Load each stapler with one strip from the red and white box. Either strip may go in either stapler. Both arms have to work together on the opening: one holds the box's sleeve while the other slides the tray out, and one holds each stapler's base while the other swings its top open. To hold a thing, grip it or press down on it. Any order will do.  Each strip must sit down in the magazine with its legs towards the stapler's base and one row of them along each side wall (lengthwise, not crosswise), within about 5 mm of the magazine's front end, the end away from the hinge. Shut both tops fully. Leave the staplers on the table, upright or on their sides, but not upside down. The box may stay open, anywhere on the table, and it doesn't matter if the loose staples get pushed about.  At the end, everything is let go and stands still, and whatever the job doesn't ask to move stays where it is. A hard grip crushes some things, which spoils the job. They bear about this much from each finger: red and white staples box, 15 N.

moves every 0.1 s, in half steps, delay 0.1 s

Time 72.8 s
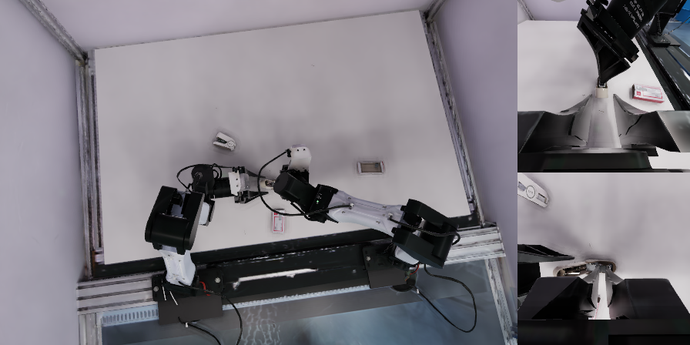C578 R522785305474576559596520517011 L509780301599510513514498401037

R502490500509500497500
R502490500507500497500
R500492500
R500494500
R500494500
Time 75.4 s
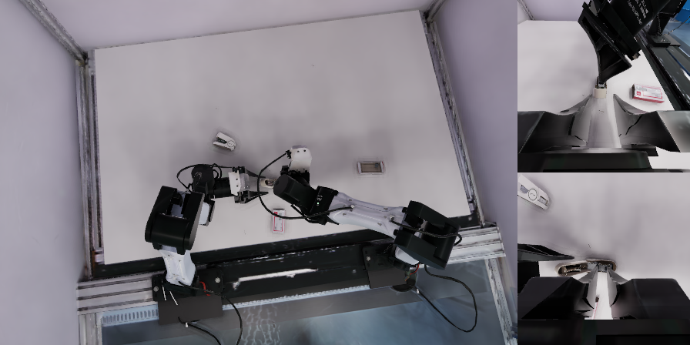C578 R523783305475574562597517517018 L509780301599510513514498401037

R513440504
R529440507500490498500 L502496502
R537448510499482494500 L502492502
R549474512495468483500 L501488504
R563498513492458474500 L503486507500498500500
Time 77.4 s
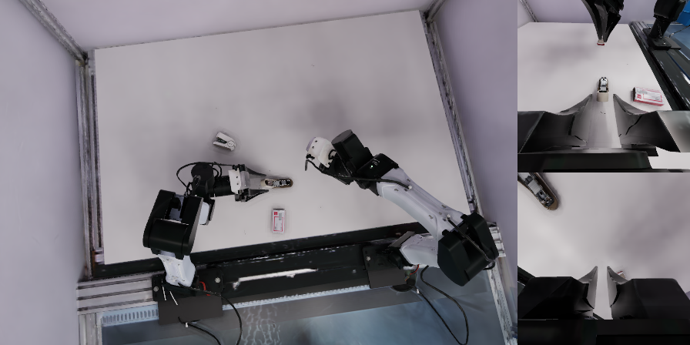C578 R560776312471592526541487590018 L509778302598510515515498401037

R559510502486436475500
R559510500486436475500
R561508500486438475500
R561508500486438475500
R560508502486438475500
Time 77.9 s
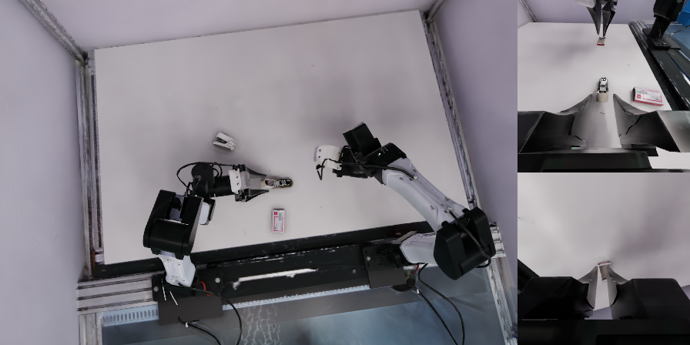C578 R571777313480597515507486599018 L509778302598510515515498401037

R564508503486440475500
R566508503486440473500
R568508503486440473500
R566506505486442473500
R550506502487456480500
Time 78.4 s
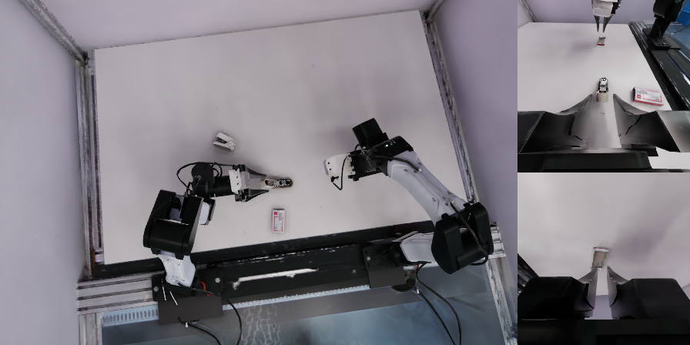C578 R582778315491599507472491596018 L509778302598510515515498401037

R542510501487462484494
R537514498486468486494
R531514497488476488492
R527520494487484492495
R522524490487492496500
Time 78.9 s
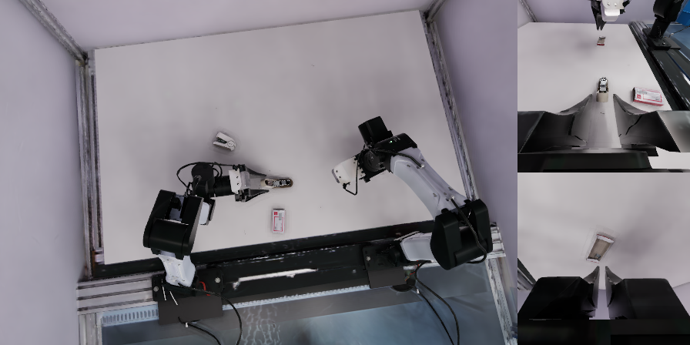C578 R588778317499600505453495588008 L509778302598510515515498401037

R520530487486496498500
R519534485486498498500
R517538483488498498500
R517538483488500498500
R515534484488500498500
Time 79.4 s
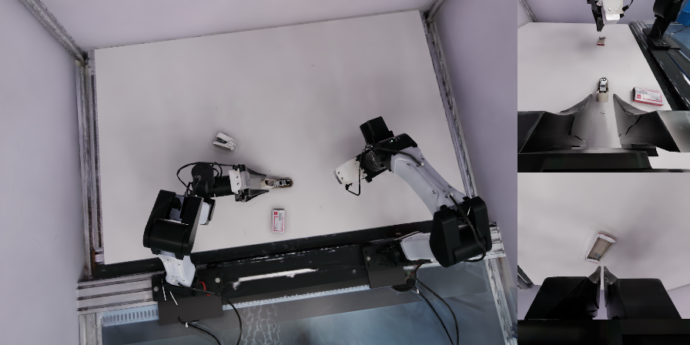C578 R589781318500600505450496587004 L509778302598510515515498401037

R514528486488500498500
R513522486488500500500
R513520484488502500500
R513520482486502500500
R514520480486502498500
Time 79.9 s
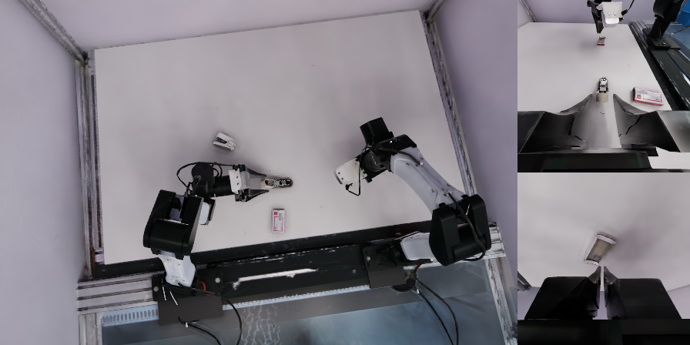C578 R590782318500600505450495586004 L509778302598510515515498401037

R511516482488500498500
R505510483490500498500
R502502490
R499500494
R499500496
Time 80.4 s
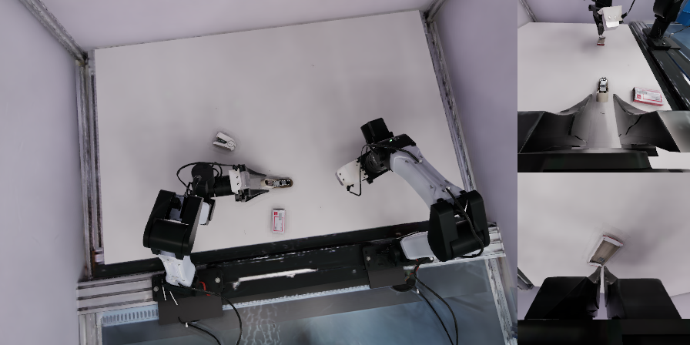C578 R591785317501600501450500587004 L509778302598510515515498401037

hold
hold
R498498502
R497498504
R497498504
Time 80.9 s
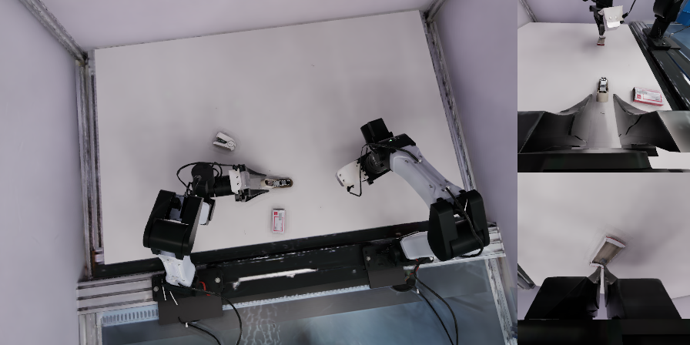C578 R592785316501600499450501587004 L509778302598510515515498401037

R497498504
R499498504
R499498504
R499502504502500502496 L500500500500500500493
R497508504 L500500500500500500493
R498512502 L500500500500500500486
R498516502 L500500500500500500486
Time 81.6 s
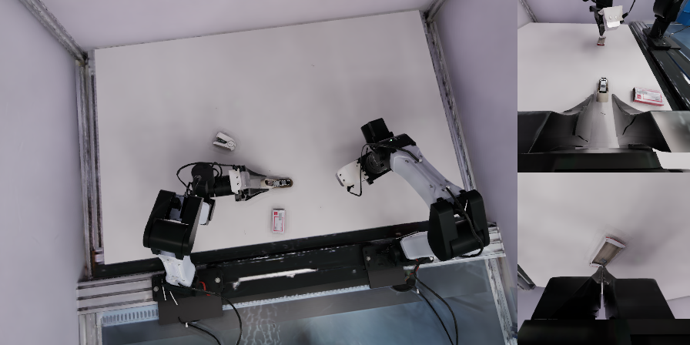C578 R591785316501600499450501587000 L509777302598510515515499401030

R500518500 L506498501497500516486
R500520498 L512494502495500532487
R501520496 L516494503492498547493
R501518496 L512508498488496559493
R501518496 L500540488477492567493
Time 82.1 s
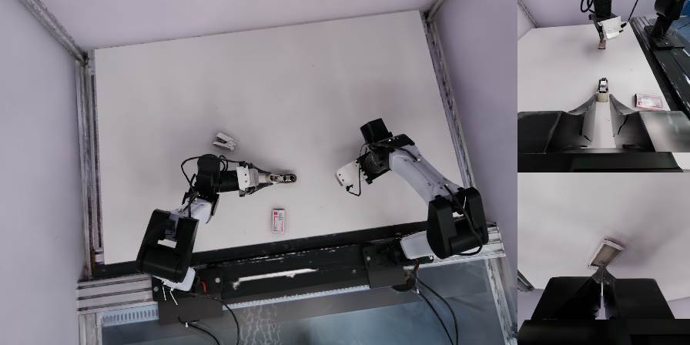C578 R591787316500600499450501587000 L513769305597518514513507401022

R501518496 L490560476469492574490
R501516494 L480556472469490576490
R499514494 L476542474473492575490
R493512495500516500500 L463532469478492573490
R489510494500532498500 L451528465478492571490
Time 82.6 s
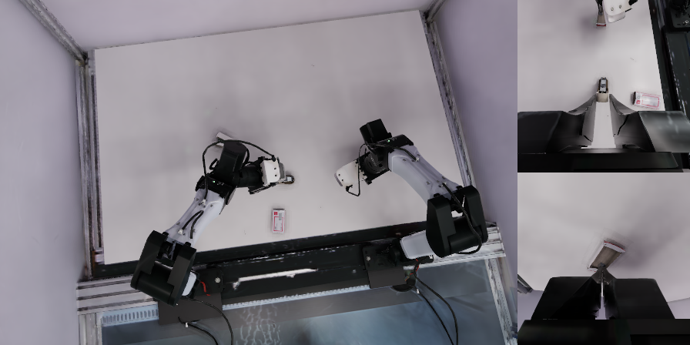C578 R591788316500600500451501587000 L517770304585552513514503401022

R487510496500548498500 L425532453478490571490
R484504499502558500500 L408534444478488571490
R483500505504562501500 L395534440478488571490
R483500505504562501500 L393530439478490571490
R483500503502564500500 L392524441480490570490
